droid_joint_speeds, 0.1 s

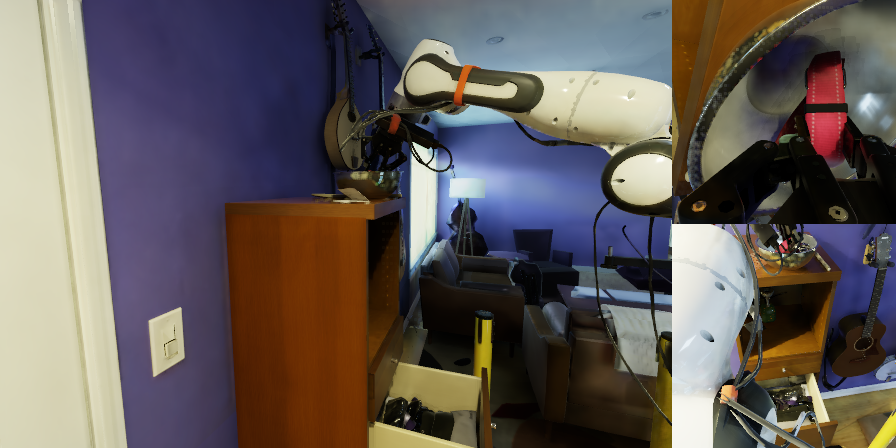R joints 8 13 -12 -59 5 106 46, 713 -11 672, 56 2 -83, 61 67 43, 27. Camera 142 705 643, 70 -70 -12, -71 -70 -2

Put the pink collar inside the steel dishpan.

[-0.01, 0.08, 0.00, 0.09, 0.01, -0.09, 0.00, 1.00]
